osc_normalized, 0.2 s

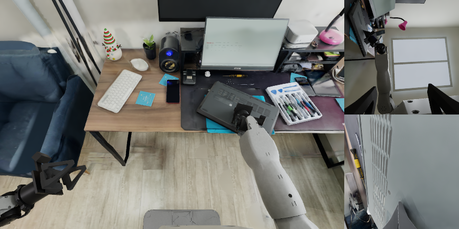R 620 -282 38, 73 -24 -64, -60 20 -77, 0. L 284 348 259, 53 -84 10, -5 9 99, 60. Camera 161 61 776, 51 0 -86, 0 -100 0

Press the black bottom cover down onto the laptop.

[-0.015, -0.011, 0.117, -0.008, -0.008, 0.005, 0.70, 0.000, 0.000, 0.000, 0.000, 0.000, 0.000, -0.34]
